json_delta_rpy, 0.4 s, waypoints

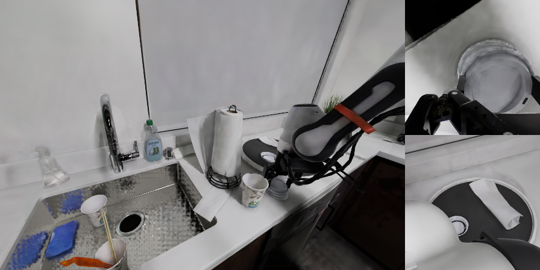R 448 63 36, 0 0 -100, 44 90 0, 77. Camera 143 555 473, 83 -36 -42, -38 -92 5

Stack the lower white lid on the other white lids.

{"arm": {"position": {"x": -5.1, "y": -0.2, "z": -12.7}, "rotation": {"roll": -0.2, "pitch": -0.1, "yaw": -0.7}, "grip": 0.74}}
